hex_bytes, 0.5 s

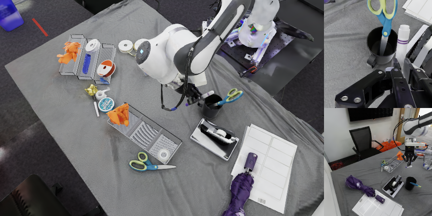R 149 748 432, 61 79 4, 6 0 -100, 13. Camera 950, 0 89 45, 100 0 0

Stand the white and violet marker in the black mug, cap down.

9FB718948811A1A862FEC
